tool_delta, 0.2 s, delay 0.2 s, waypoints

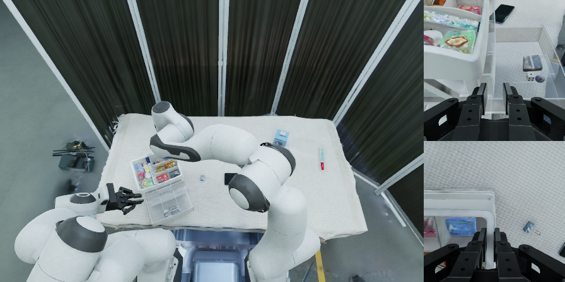R -202 1002 617, 0 100 1, 92 0 38, 8. L -358 1074 411, 75 58 32, 39 0 -92, 20. Camera 1243, -1 83 56, 100 2 0

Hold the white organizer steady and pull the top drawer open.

R500501500501499500492 L504500501499501500500
